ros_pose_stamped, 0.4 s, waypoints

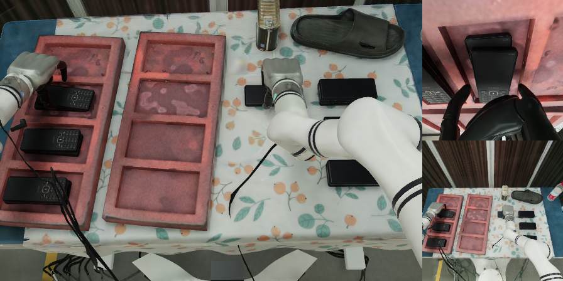R 538 -84 14, 0 54 -84, 100 1 0, 54, tips -36 88 123, -51 133 138, -41 82 79, -53 83 61, -69 81 50. L 522 392 56, -7 -42 -90, 99 -14 -1, 67, tips 36 84 124, 57 139 138, 53 77 89, 60 78 64, 75 77 52. Camera 1 -3 890, 43 5 -90, 2 -100 -4
right_pose: {position: {x: 0.5379, y: -0.0841, z: 0.0140}, orientation: {x: -0.677, y: -0.681, z: -0.198, w: 0.197}}
right_gripper: {position: 0.0540}
right_thumb: {thumb_x: -0.0364, thumb_y: 0.0878, thumb_z: 0.1232}
right_index: {index_x: -0.0509, index_y: 0.1325, index_z: 0.1378}
right_middle: {middle_x: -0.0414, middle_y: 0.0817, middle_z: 0.0787}
right_ring: {ring_x: -0.0525, ring_y: 0.0829, ring_z: 0.0609}
right_little: {little_x: -0.0686, little_y: 0.0807, little_z: 0.0495}
left_pose: {position: {x: 0.5220, y: 0.3921, z: 0.0560}, orientation: {x: 0.737, y: 0.639, z: -0.168, w: 0.141}}
left_gripper: {position: 0.0675}
left_thumb: {thumb_x: 0.0358, thumb_y: 0.0838, thumb_z: 0.1241}
left_index: {index_x: 0.0573, index_y: 0.1387, index_z: 0.1382}
left_middle: {middle_x: 0.0529, middle_y: 0.0772, middle_z: 0.0892}
left_ring: {ring_x: 0.0597, ring_y: 0.0779, ring_z: 0.0643}
left_little: {little_x: 0.0747, little_y: 0.0768, little_z: 0.0519}

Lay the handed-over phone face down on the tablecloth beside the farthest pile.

right_pose: {position: {x: 0.5386, y: -0.0862, z: 0.0138}, orientation: {x: -0.677, y: -0.682, z: -0.198, w: 0.194}}
right_gripper: {position: 0.0378}
right_thumb: {thumb_x: -0.0364, thumb_y: 0.0878, thumb_z: 0.1233}
right_index: {index_x: -0.0509, index_y: 0.1324, index_z: 0.1378}
left_pose: {position: {x: 0.5223, y: 0.3933, z: 0.0568}, orientation: {x: 0.736, y: 0.640, z: -0.167, w: 0.141}}
left_gripper: {position: 0.0745}
left_thumb: {thumb_x: 0.0356, thumb_y: 0.0842, thumb_z: 0.1238}
left_index: {index_x: 0.0573, index_y: 0.1386, index_z: 0.1382}
